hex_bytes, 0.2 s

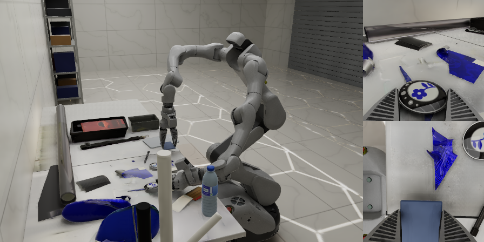R -75 779 1714, 0 100 0, -94 0 -34, 65. L -124 814 1332, -89 38 26, 28 -1 96, 78. Camera 831, 0 34 94, 100 0 0

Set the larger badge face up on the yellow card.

8038058AB8008008008D284F80E7CE800800800653
